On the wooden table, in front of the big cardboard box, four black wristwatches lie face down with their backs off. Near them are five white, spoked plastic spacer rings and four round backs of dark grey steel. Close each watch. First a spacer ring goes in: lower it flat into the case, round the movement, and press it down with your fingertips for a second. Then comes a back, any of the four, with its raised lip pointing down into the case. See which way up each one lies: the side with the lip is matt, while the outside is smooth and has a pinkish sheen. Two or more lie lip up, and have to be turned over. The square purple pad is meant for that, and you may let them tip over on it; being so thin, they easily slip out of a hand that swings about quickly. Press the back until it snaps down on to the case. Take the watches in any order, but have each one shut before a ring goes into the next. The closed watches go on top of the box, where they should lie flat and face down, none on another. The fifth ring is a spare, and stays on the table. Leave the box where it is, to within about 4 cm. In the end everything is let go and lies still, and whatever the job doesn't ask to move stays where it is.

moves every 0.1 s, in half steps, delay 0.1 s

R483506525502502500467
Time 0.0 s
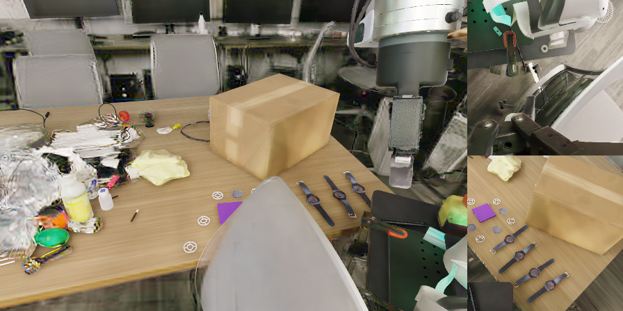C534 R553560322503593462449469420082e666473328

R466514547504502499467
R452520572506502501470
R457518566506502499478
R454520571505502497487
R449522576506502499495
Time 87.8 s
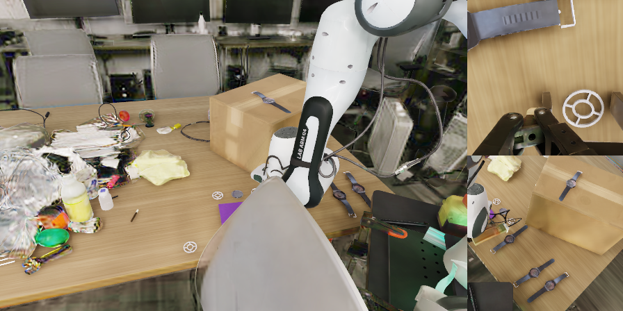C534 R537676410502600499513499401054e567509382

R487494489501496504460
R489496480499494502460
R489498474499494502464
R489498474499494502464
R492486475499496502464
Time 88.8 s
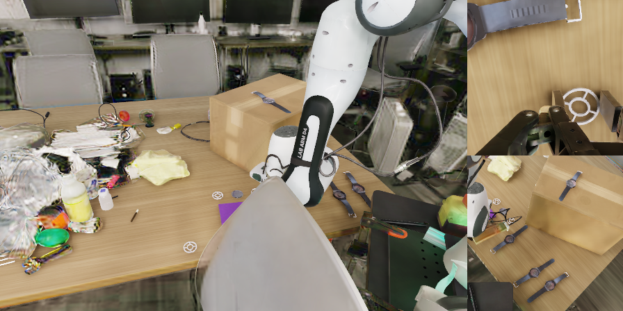C534 R536675410501600500515500401036e567509382

R503488503
R503474503
R506450507
R510426508
R538424521500490500490
R569428530500482498490
R590440538500476498490
R602456545498472499490
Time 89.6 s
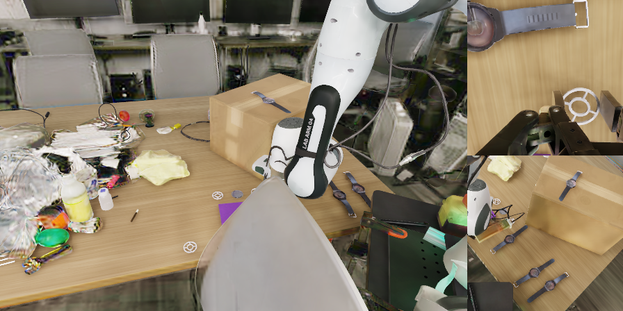C534 R537670412500600501518501402036e570504382

R602466545498470499490
R598472546500468500490
R568474533500476502490
R565474531501476504490
R566474535501472504490
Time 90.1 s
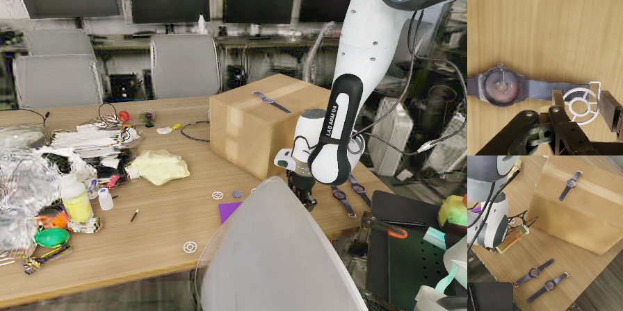C534 R556668421503600499537498407036e581501391

R578474541501470504490
R564474536503476503490
R569474537503476503490
R571476538503474503490
R578476542501470504490
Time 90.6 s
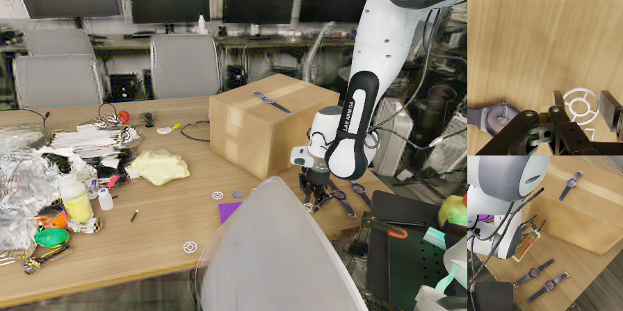C534 R568668428502600499552498414036e589501397

R564476536501476504490
R567476539503476503490
R567476539503474503490
R573478544503470503490
R559478539503476503490
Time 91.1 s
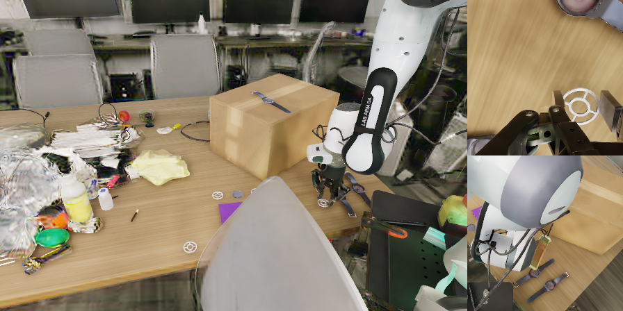C534 R582668434502600499565498424036e599501402

R562478544503476503490
R565480546501474504490
R572482550501470504490
R560484541501476504490
R566486543500476502490
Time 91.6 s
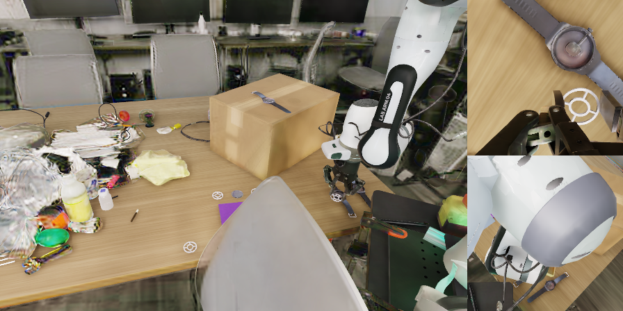C534 R593668440501600500576499435036e610501406

R570488542500474500490
R573490546500470500490
R561492539500476500490
R556494536500480500490
R547496532500482500490
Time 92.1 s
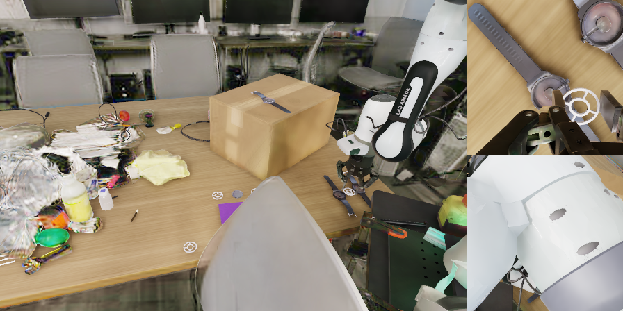C534 R606667447500600500586500448036e624501408

R540498529500482500490
R537498526500484500490
R532498523500486498490
R527496518500490498490
R525496517500492498490
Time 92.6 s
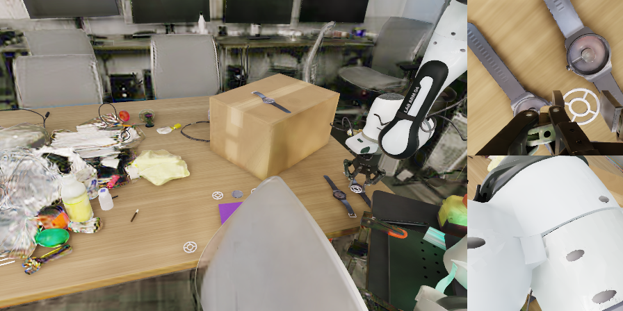C534 R614667451500600500591500458036e633503408

R522496515500492500490
R522496515500492500490
R524496515500492500490
R520494514
R515494511
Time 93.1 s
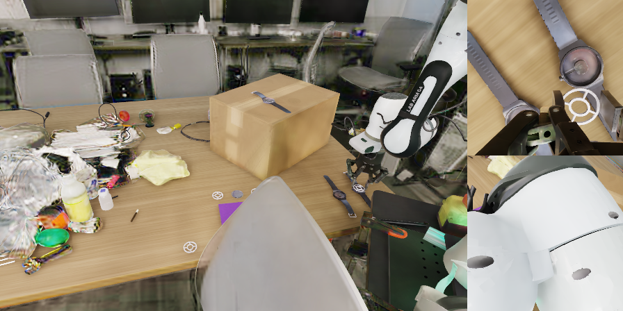C534 R617667453500600500593500462036e636503408

R510494508
R507494504
R505494505
R507494504
R507496502
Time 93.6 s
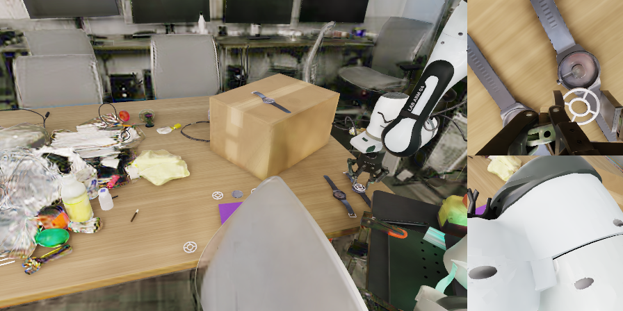C534 R618667454500600500593500463036e637503408

R504496501
hold
hold
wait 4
R506504515
R511510528
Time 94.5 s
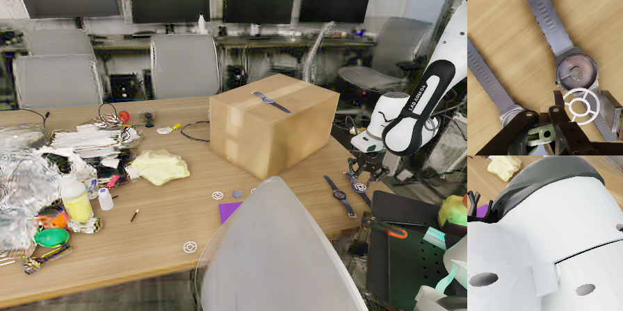C534 R619667454500600500593500463036e638503408

R513514536
R511520536
R508526531
R504528526
R500526518
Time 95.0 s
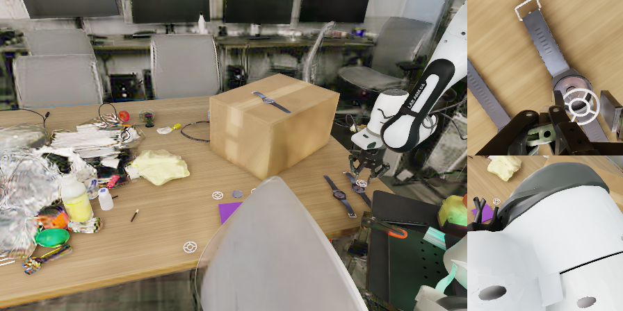C534 R622667460502600501593499464036e640504408

R496528509
R492530502
R491528498
R491524496
R493522496
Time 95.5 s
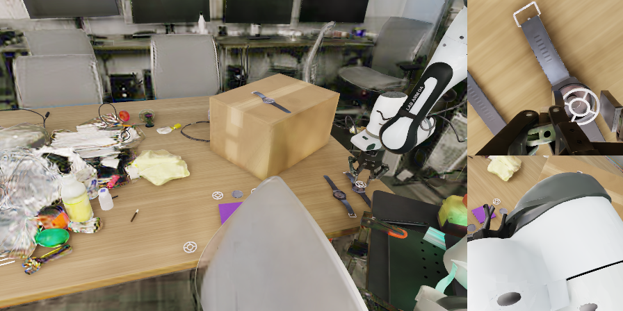C534 R622669461501600500593499464036e641507410

R493518498
R494516499
R494514501
R494514501
R495512503
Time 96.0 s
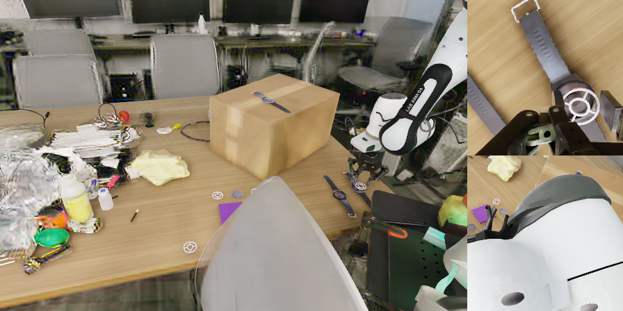C534 R622670460501600499593499464036e641508410

R495510505
R497506505
R497502503
hold
hold
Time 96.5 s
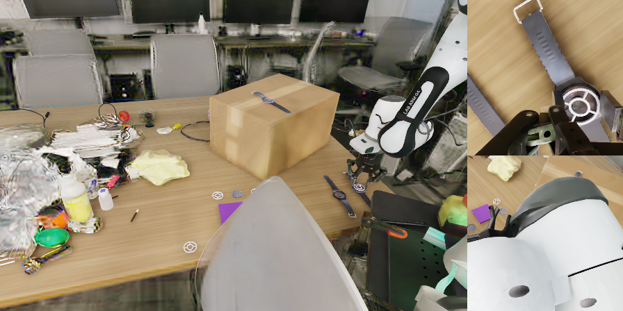C534 R621672460500600500593500463036e640509411

hold
hold
hold
R502498500500500500514
R502498500500500500509
R502492500500500500509
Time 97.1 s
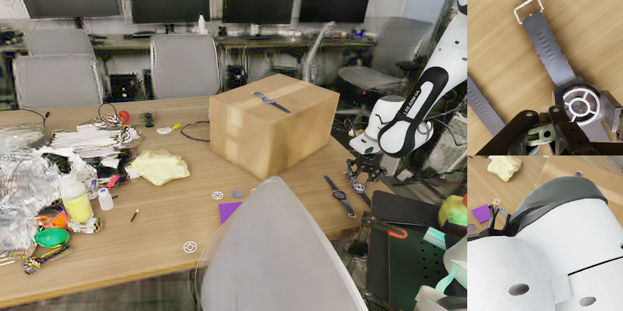C534 R621672460500600500593500463038e640509411

R502488500
R502476500
R501466498
R499468494500500500460
R496476484498500500460
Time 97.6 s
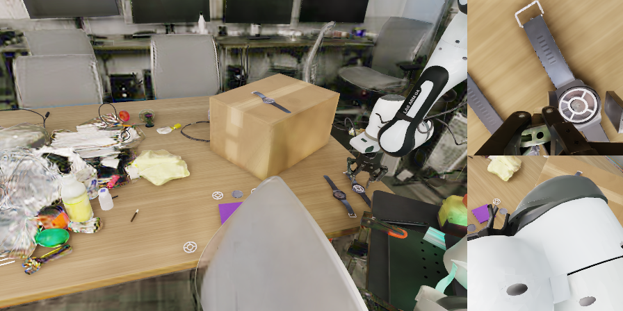C534 R621671461500600501593500463044e640509411

R495484481498500500463
R495492481496500501472
R497500486498500500480
R496508493498500500488
R497508495
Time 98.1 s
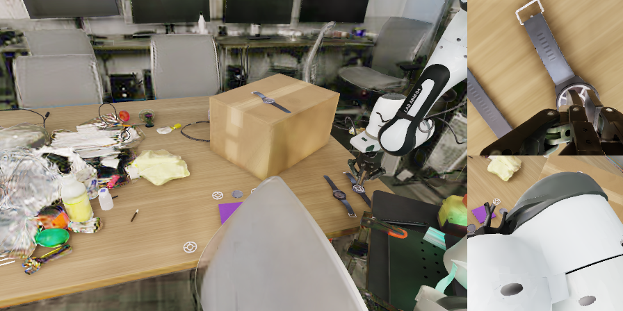C534 R621670461500600501593500463006e640508410

R497514495
R497520495
R497520497
R498520500
R499522502
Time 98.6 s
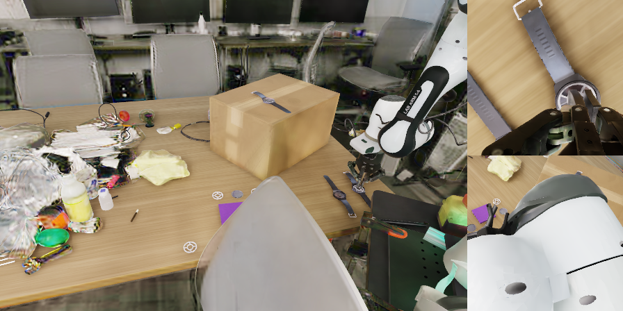C534 R621672459500600500593500463005e640509411

R499520502
R499520502
R499518502
R499520502
R499520502
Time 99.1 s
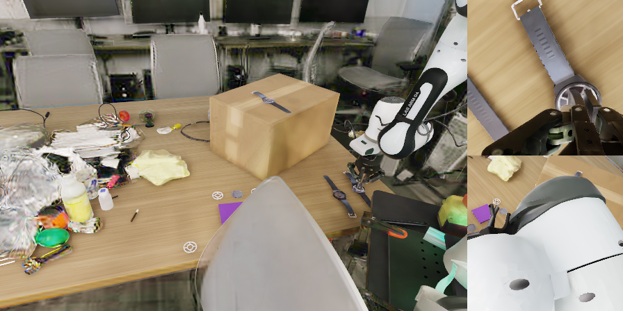C534 R621673460500600500593500464005e639509411

R499520502
R499520502
R499520502
R499520502
R498520500
R498520500
R498520500
R498520500
R498520500
R498520500
R498520500
R498520500
R498520500
R498520500
R498520500
R498520500
R498520500
R498520500
R498506500
R500492502
R500480502
R500466500
R486446493498500500540
R473426484498498500540
R452432464498492499540
R437444445495486497540
R426460434495482495536
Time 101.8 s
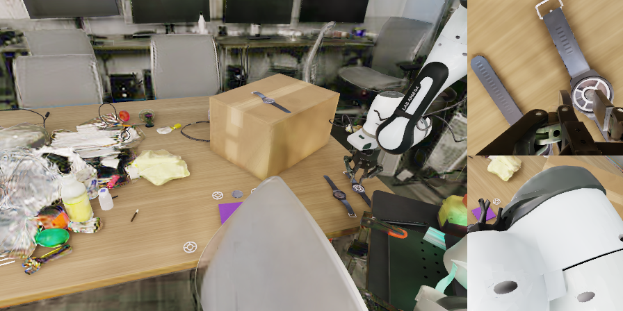C534 R616667461498600502594502466027e638506410

R441470444495486495528
R440476449497486495520
R441478451499486496512
R434478448501484496500
R448478455501488496500
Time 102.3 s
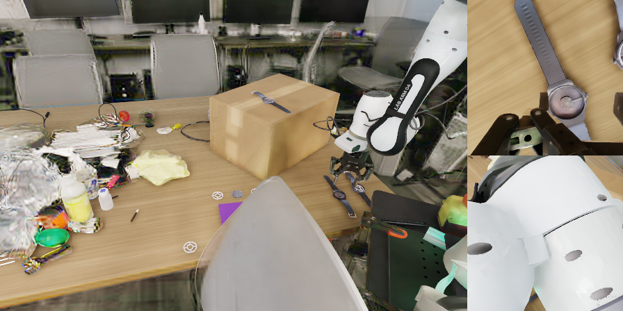C534 R602666452498600499597501476060e630503409

R444478456501486496500
R440478455501486496500
R431478453501484498500
R445478460501486498500
R442478459501486498500
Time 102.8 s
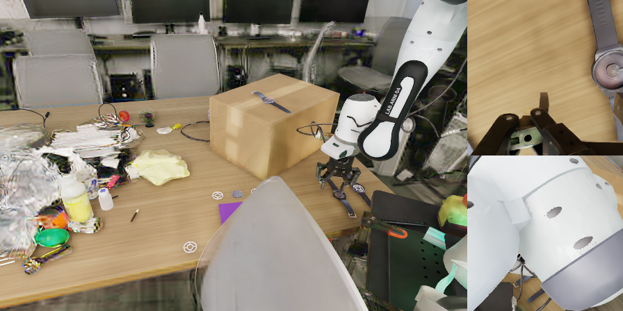C534 R588667445499600499599501487060e620503408

R442478457503486497500
R433478455503484497500
R447478460503486497500
R442478459501486498500
R440478459501486498500
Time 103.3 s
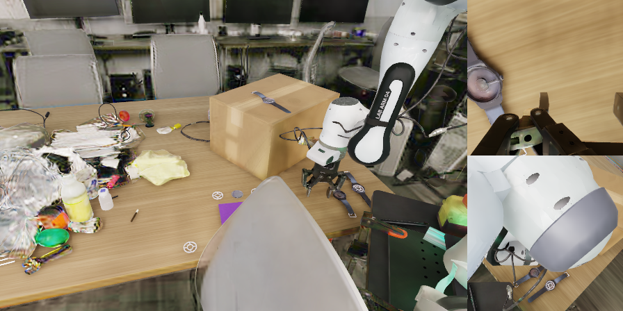C534 R574667438499600499600501497060e610503407

R434480457501484498500
R445480462501486498500
R439480461503486497500
R435482462503484497500
R426482460503484497500
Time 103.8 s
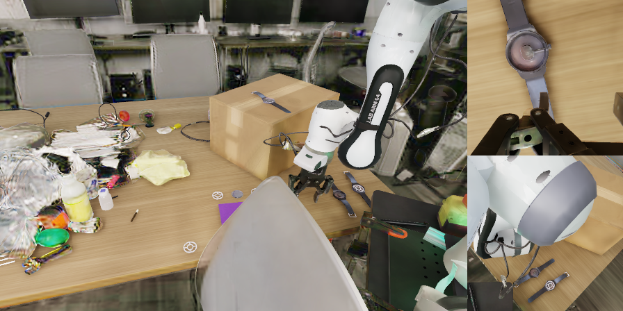C534 R562666430499600499600502507060e602503405

R439484470503486495500
R437486468503486495500
R436488466503486495500
R429492464501484496500
R443494469501486494500
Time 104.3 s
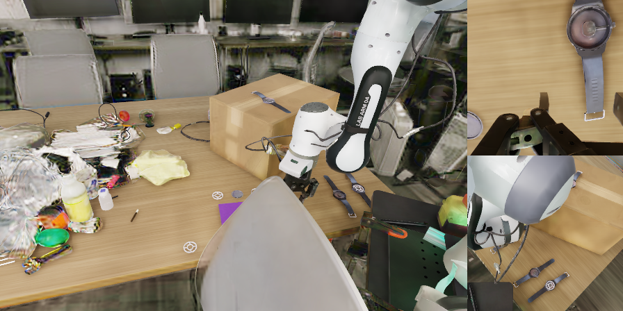C534 R549665424498600499599502517060e595503402

R439496470501486494500
R435498469501486496500
R425500463501484496500
R439502470501486496500
R435502469503486495500
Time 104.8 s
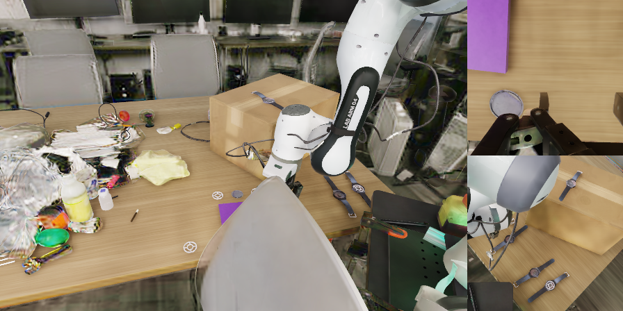C534 R534665416498600499596502528060e590504399

R433502469503484495500
R423502465503482495500
R438500472501486494500
R433502471501484494500
R431502470501484496500
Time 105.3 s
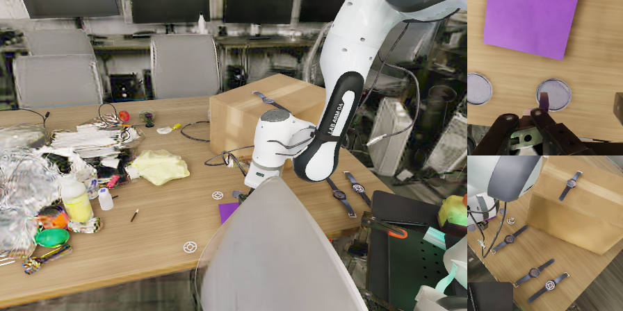C534 R521665409499600499593502538060e583506397

R422502466501482496500
R438502472501486496500
R433502469501486496500
R429502470501484496500
R426502469499482496500
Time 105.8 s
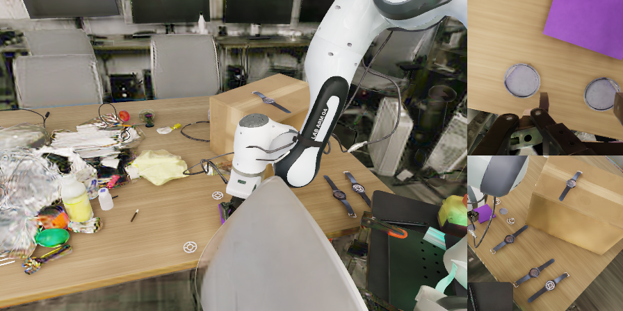C534 R508666402499600500588501547060e578510395

R436502473499486496500
R450516479499490496500
R464528488501494496500
R474534494501496496500
R479534497501496496500
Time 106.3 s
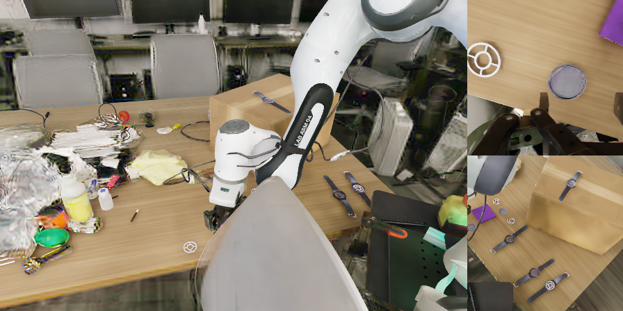C534 R498667397498600499584502554060e573515393

R484530500
R489520505
R496516509
R499514511
R501514512
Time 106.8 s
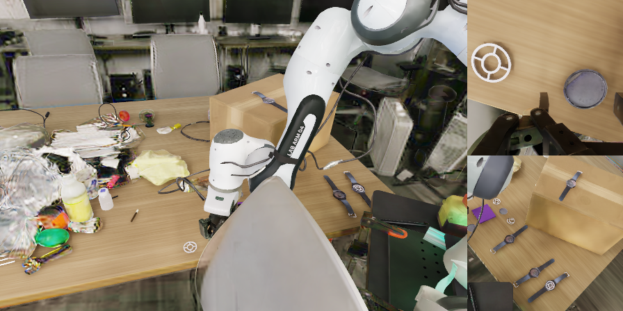C534 R494673395498600498583502555060e570520393

R502516510
R502516510
R502510510
R500504508
R500498508
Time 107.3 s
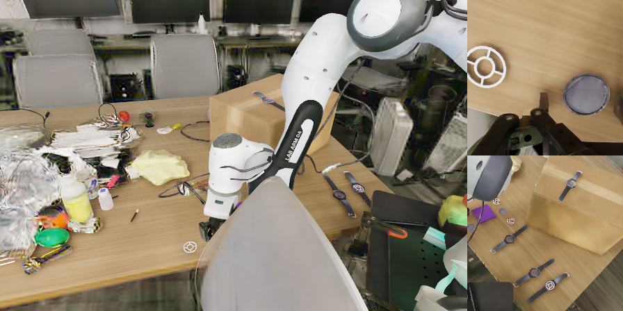C534 R495676395499600498584502555060e569523393

R500496510
R502496510
R502496510
R504496507
R503496505
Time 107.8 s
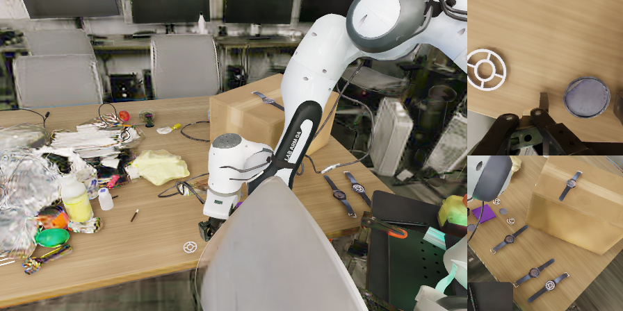C534 R494676396499600499584502555060e569523393

R503498503
R502498501
R502496501
hold
hold
